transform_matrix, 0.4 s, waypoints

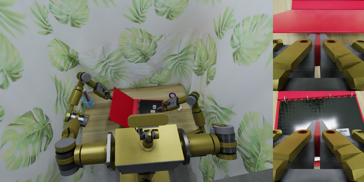R 412 -165 137, 15 64 -75, 98 -22 1, 0. L 527 239 184, -7 -52 -85, -99 13 0, 0. Camera -193 46 1306, 57 -2 -82, -7 -100 -3
right matrix: 0.163 0.975 0.149 0.412 0.736 -0.220 0.640 -0.165 0.657 0.005 -0.754 0.137; gripper: 0.000
left matrix: -0.116 -0.991 -0.068 0.527 -0.846 0.135 -0.517 0.239 0.521 -0.002 -0.853 0.184; gripper: 0.000

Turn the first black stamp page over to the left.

right matrix: 0.165 0.975 0.147 0.411 0.738 -0.221 0.638 -0.182 0.655 0.003 -0.756 0.124
left matrix: -0.111 -0.991 -0.070 0.527 -0.858 0.131 -0.497 0.253 0.502 0.005 -0.865 0.170
